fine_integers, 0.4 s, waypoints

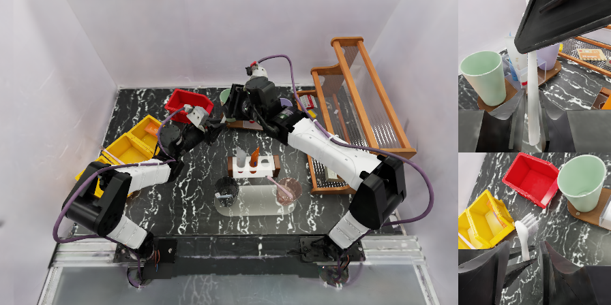R 393 20 267, 78 48 -40, 29 -85 -45, 35. L 373 47 209, 64 -77 9, -77 -64 0, 10. Camera -123 11 849, 51 2 -86, 0 -100 -2
39297,1957,26674,-22422,-450,-12754,3497,37266,4735,20896,16060,-7589,17653,1043

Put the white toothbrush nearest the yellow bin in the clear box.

39715,1938,27426,-22047,-408,-12978,0,37330,4834,20723,16182,-7542,17610,0
